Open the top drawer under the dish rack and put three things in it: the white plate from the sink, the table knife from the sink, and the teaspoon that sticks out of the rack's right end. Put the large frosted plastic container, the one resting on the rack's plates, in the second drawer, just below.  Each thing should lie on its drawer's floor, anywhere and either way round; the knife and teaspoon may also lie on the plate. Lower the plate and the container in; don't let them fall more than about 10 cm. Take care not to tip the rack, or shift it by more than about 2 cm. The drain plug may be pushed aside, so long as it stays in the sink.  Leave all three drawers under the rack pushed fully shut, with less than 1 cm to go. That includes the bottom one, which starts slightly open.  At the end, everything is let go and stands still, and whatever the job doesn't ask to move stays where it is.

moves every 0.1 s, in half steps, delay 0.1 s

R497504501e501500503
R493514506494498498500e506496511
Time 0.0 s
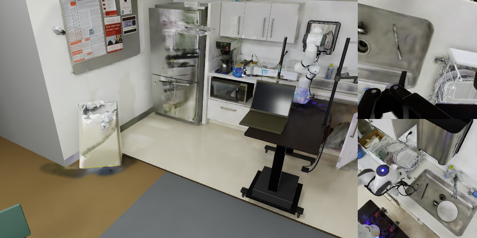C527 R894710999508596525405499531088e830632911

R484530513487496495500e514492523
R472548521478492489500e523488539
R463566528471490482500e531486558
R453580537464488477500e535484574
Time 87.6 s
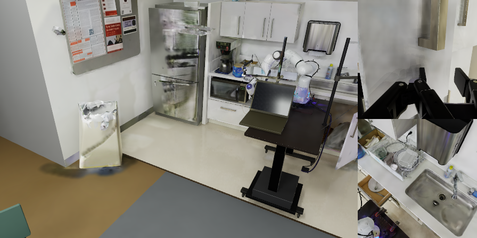C527 R741834999539565565466576445043e783693990

R524520564
R536520581
R549518597
R556518608
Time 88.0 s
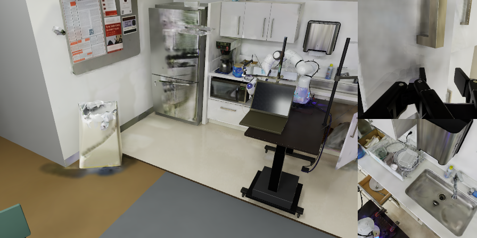C527 R743835999539565565466576444043e785693992

R559516612e541524538
R559514610e541524538
R556514607
R553516603
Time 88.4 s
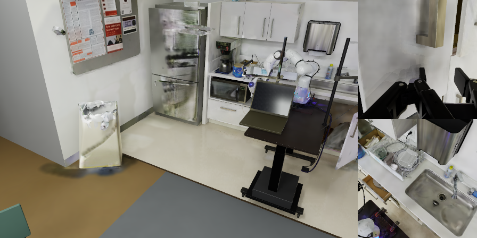C527 R751835999539565565466576444043e790693996

R552516601
R550518600
R549520597
R545520591
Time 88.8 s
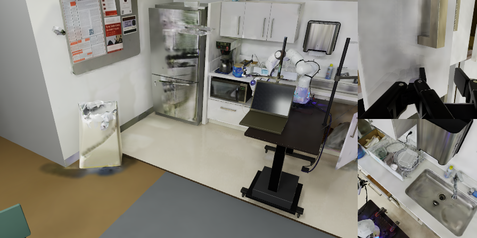C527 R759834999539566565466575444043e796694999

R538522578
R531522568
R524522559
R519524551
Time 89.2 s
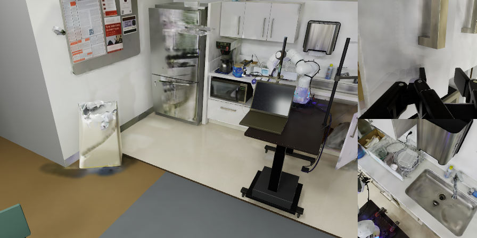C527 R765834999539565565466576444043e799695999

R514524545
R509524536
R508524533
R508524533
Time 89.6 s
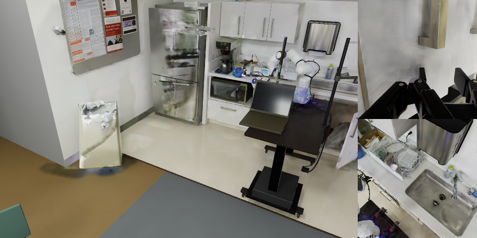C527 R767834999539565565466576445043e801696999

R510524534
R511524537
R511522537
R508522533
